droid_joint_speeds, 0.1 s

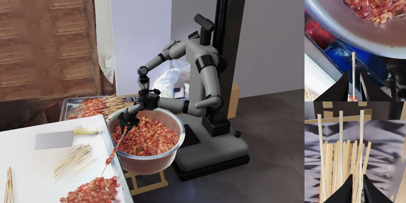R joints 35 71 15 -124 -87 -65 -35, 227 -334 252, -1 0 -100, 2 100 0, 15. L joints -28 57 -25 -117 -41 -1 -78, 523 232 518, 34 2 -94, -79 55 -27, 15. Camera 825 1505 1601, -28 -78 -56, -94 33 0

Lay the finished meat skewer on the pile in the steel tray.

[-0.03, 0.04, -0.01, 0.00, -0.02, -0.05, 0.05, 0.83, 0.00, 0.00, 0.00, 0.00, 0.00, 0.00, 0.00, 0.84]
